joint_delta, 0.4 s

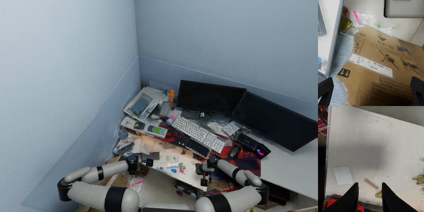R joints -62 63 -87 -95 -60 -39 -34, 328 -271 98, 0 -1 -100, 9 100 -1, 26. L joints -54 73 -74 -141 -7 59 -58, 308 180 201, 1 1 -100, -100 -1 -1, 89. Camera -56 48 1259, 65 1 -76, 5 -100 3

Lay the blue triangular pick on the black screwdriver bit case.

R499501498498502501503501 L502497501504499497500501
